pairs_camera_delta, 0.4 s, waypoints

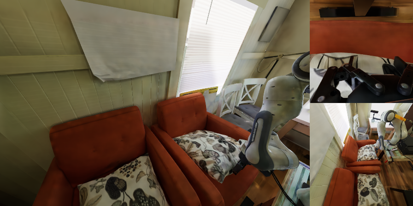R 552 449 648, -4 89 45, -88 18 -44, 88. Camera 548, 3 -86 -52

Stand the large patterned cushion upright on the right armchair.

position x=-18 y=-37 z=+4 rotation rx=+3.1 ry=-0.8 rz=+0.5 grip=+1
